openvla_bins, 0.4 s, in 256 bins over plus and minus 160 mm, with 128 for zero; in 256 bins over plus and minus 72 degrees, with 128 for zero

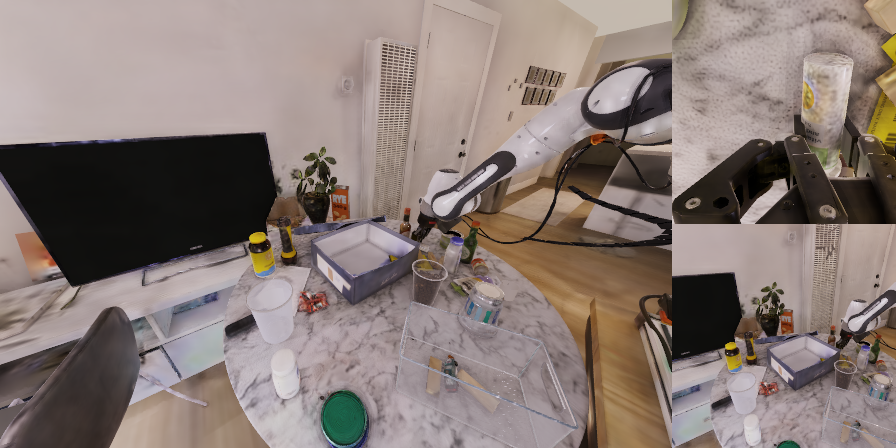R 362 89 942, -11 81 58, -76 30 -57, 29. Camera 527, -3 -90 -44

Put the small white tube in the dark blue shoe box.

126 70 78 128 128 128 1
